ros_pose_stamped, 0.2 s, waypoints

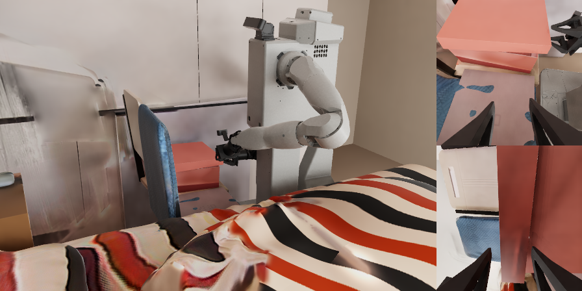R 245 -174 139, 100 5 6, 6 0 -100, 50. L 336 73 243, 14 -77 -63, -98 -18 1, 42. Camera 962 1765 958, -32 -88 -34, -94 34 0
right_pose: {position: {x: 0.2450, y: -0.1743, z: 0.1388}, orientation: {x: -0.496, y: 0.473, z: -0.501, w: 0.527}}
right_gripper: {position: 0.0495}
left_pose: {position: {x: 0.3362, y: 0.0730, z: 0.2426}, orientation: {x: 0.694, y: -0.577, z: 0.330, w: 0.278}}
left_gripper: {position: 0.0419}

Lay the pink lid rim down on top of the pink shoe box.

right_pose: {position: {x: 0.2355, y: -0.1779, z: 0.1379}, orientation: {x: -0.502, y: 0.472, z: -0.497, w: 0.527}}
right_gripper: {position: 0.0508}
left_pose: {position: {x: 0.3364, y: 0.0732, z: 0.2426}, orientation: {x: 0.694, y: -0.577, z: 0.330, w: 0.277}}
left_gripper: {position: 0.0429}
